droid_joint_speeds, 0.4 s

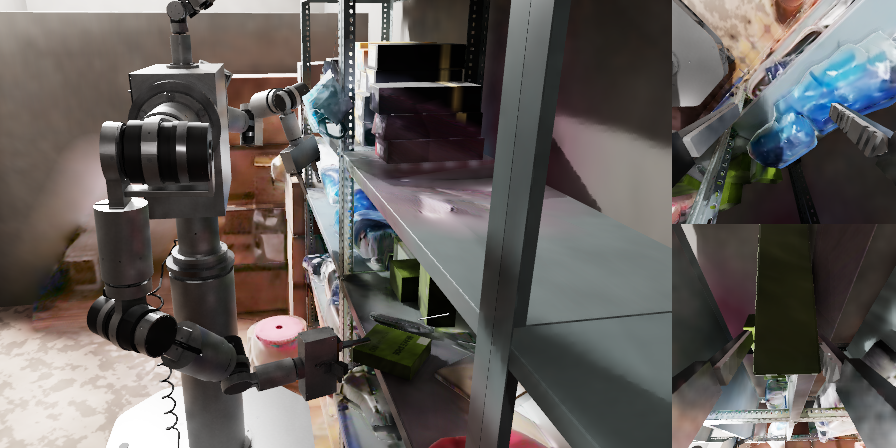R joints 88 -89 38 48 46 55 -122, 370 -259 22, 96 28 -1, -1 0 -100, 48. L joints 28 37 -30 -117 117 -94 -15, 325 448 210, 31 1 -95, 61 77 21, 78. Camera 165 -1271 702, 13 93 -34, 99 -14 0

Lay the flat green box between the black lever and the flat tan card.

[-0.07, 0.03, 0.00, 0.05, -0.03, 0.03, -0.01, 0.14, 0.00, 0.00, 0.00, 0.00, 0.00, 0.00, 0.00, 0.00]
